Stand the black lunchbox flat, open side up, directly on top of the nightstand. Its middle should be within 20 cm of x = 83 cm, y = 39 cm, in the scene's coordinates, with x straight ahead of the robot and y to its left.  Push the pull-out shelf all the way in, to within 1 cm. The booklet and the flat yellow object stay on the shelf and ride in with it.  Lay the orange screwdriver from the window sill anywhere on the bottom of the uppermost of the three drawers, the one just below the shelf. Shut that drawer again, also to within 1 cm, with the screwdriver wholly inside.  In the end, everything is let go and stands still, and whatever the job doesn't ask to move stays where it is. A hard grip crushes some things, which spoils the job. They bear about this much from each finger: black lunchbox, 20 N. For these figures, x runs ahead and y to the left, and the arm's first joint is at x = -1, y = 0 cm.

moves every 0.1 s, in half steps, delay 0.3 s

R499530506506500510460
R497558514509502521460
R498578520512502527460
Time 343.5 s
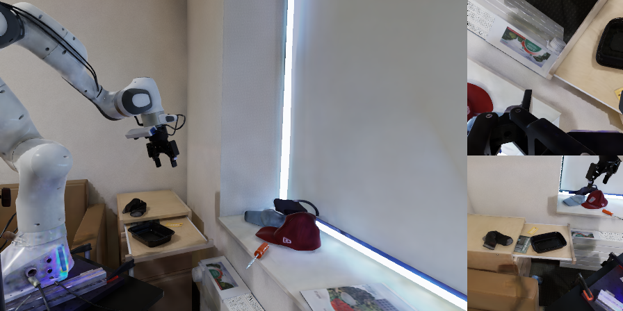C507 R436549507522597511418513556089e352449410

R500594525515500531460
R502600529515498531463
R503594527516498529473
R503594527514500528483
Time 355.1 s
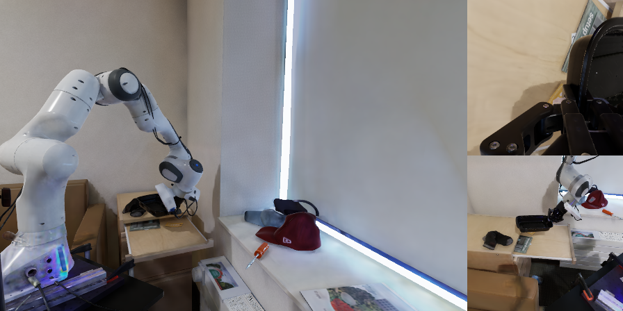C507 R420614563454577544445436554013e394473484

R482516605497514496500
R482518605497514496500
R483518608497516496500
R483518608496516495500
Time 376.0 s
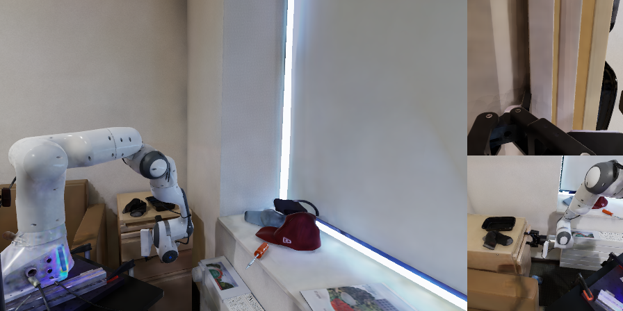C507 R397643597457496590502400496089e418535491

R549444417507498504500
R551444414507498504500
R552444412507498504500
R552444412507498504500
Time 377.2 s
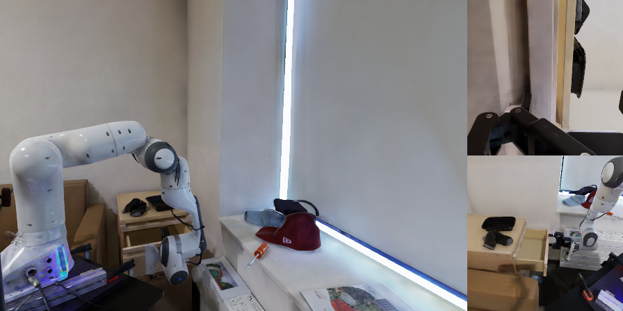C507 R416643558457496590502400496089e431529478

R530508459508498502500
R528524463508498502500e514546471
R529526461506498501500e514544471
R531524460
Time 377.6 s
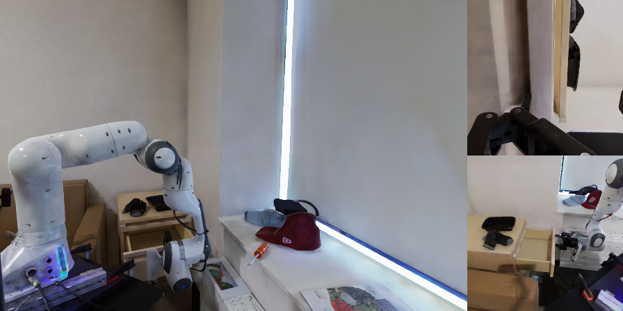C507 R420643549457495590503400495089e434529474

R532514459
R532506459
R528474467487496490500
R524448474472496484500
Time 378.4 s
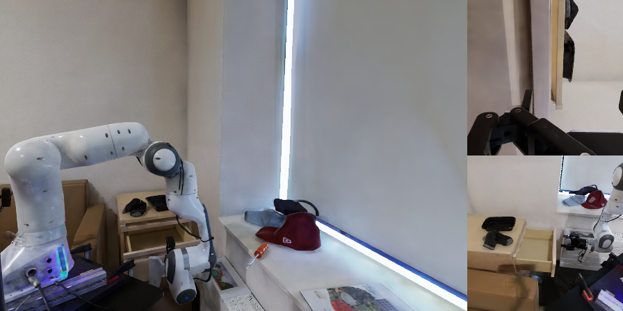C507 R427642537458496591503400496089e437527468

R569400433453488469469
R582408424458488469480e430342474
R588412421459488470490e432362466
R589414424459488470500
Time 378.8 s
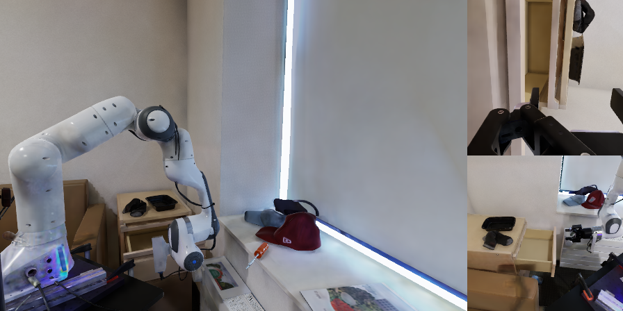C507 R432629531455520587487402516071e431501470

R591414427459490470500
R591414432460490469500
R591414436460488469500
R593414437460488469500
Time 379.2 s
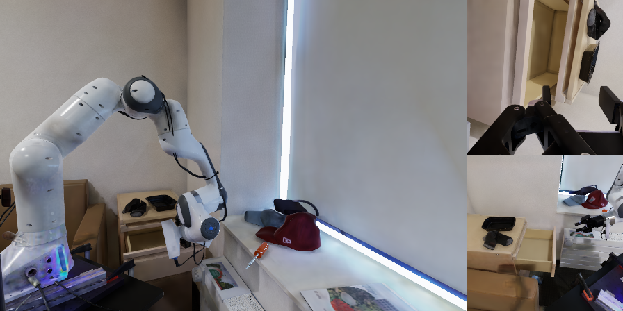C507 R443617518453541578471409530056e423482465

R592424446464490471500
R593434456468492471500
R587446468473496475500
R594458472473496475500
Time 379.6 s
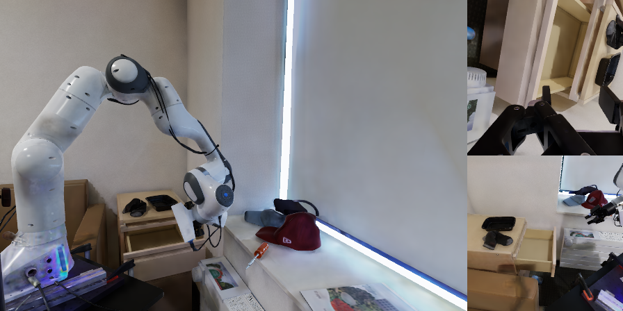C507 R455605506454559566456420541056e415470461

R602464474471494474500
R600468478473494475500
R608472483474494474500
R616474485474496474500
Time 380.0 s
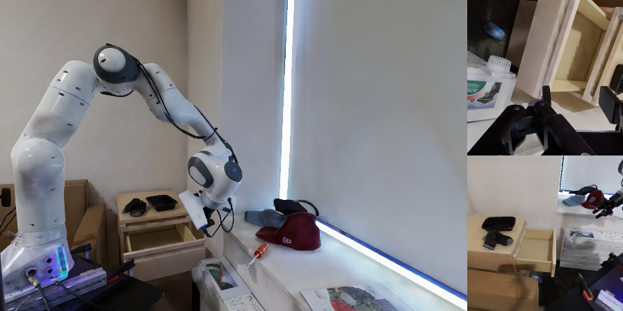C507 R464598498458571556445431546056e410465457

R614478488475496475500
R620484490474496474500
R627494491474494474500e521526523
R627500494474494474500e526532526
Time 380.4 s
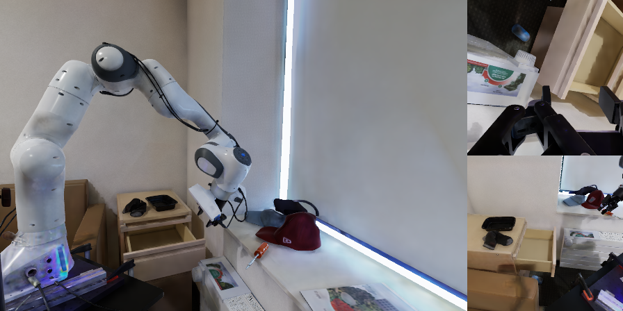C507 R475595493463580546436441550056e409464457

R632502494474494474500
R636502494474494474500
R634500495474496474500
R636500494474496472500
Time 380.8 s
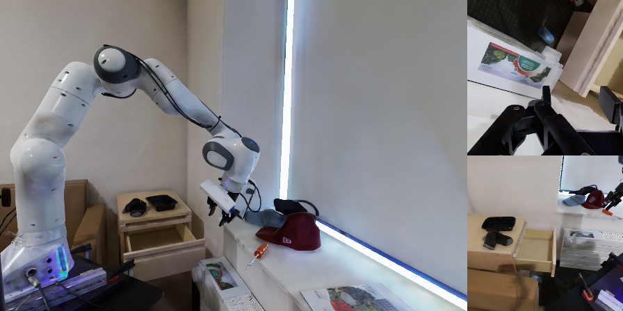C507 R487594488469588536428453551056e410466459

R638498495474494472500
R635496496476494473500
R635496496476494473500
R632496498476496473500
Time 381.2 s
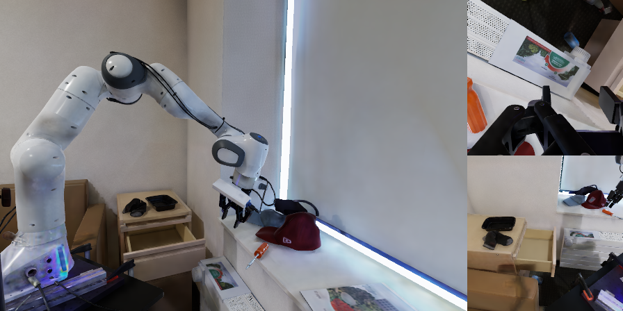C507 R500595484476594525421466552056e414470461

R623494502478496474500
R611494507481498476500
R593502513483498477500
R580508517485498478500
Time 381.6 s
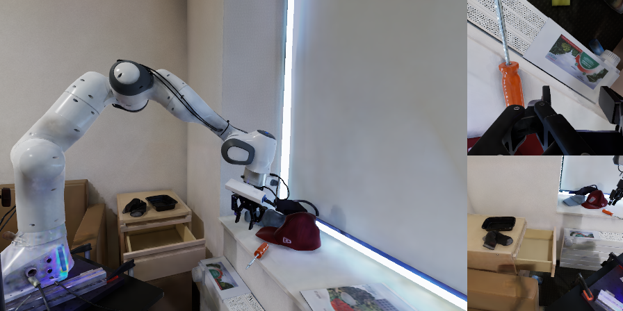C507 R513595480484598514416479550056e418475464

R567512519487498479500
R559510522487500481500
R554506526489500482500
R552502529490500481500e505520516
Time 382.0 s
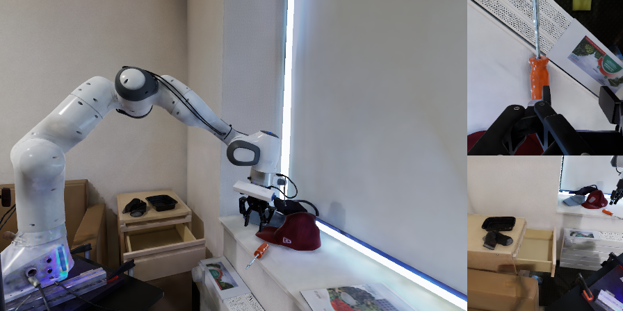C507 R521597477489599507414487549056e421480466

R552500529490500481500e505518516
R550500530492500482500
R545496534495500484500
R542494535496502486500
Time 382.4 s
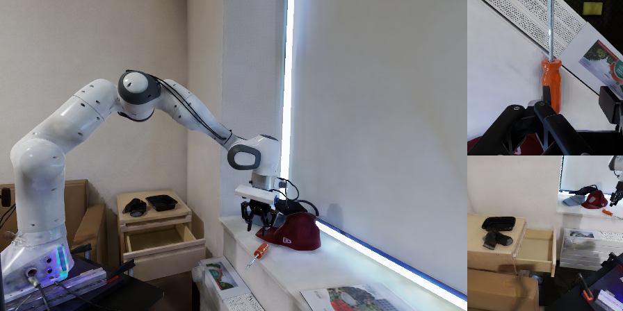C507 R524601476493600503412492547056e422482467

R539490536498502487500
R539486536498502487500
R539486536498502487500
R537484537498504487500
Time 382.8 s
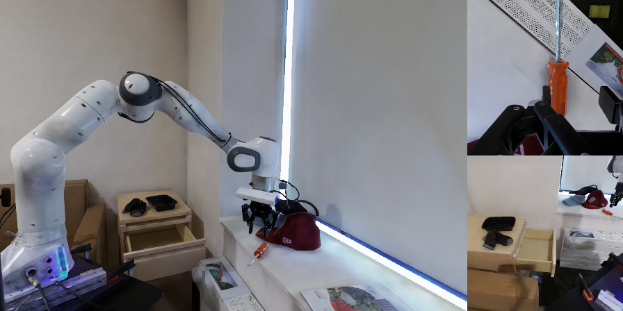C507 R525602475494600500411495546056e422483468

R530488533500502488500
R520494522499502493500
R510500510
R504502500
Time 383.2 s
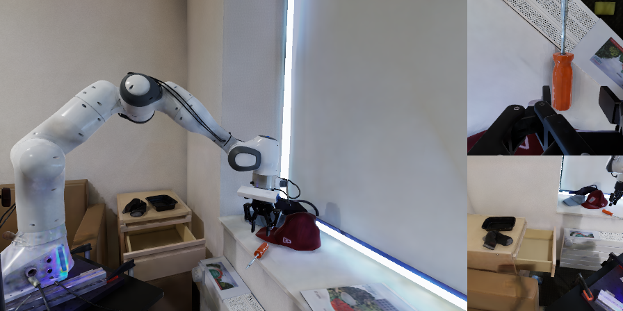C507 R528601478498600500412498547056e422484469

R501502494
R499500493
R499498493
R498496495
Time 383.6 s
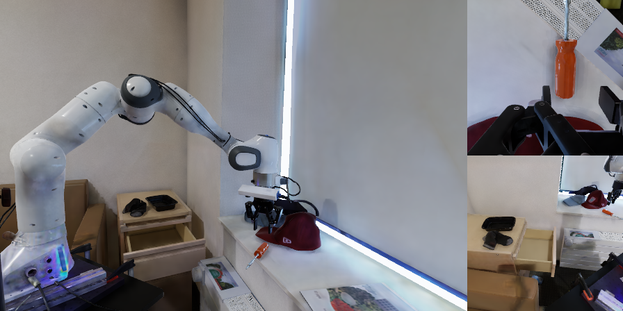C507 R530601481500600500412501547056e422485470

R497496496
R498496499
R497496501
R497496501
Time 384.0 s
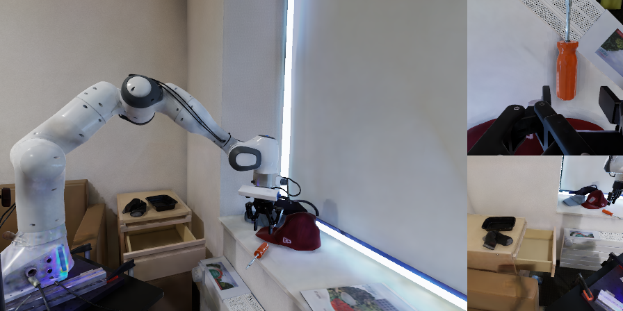C507 R530601480500600499412501548056e422485470

R497496501
R497498501
R497498501
R497498501
R497498501
R497498501
R497498501
R497498501
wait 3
R496500500
R497530501
R496560503
R498578503500498500500
R504596505
R510604503
R514592503
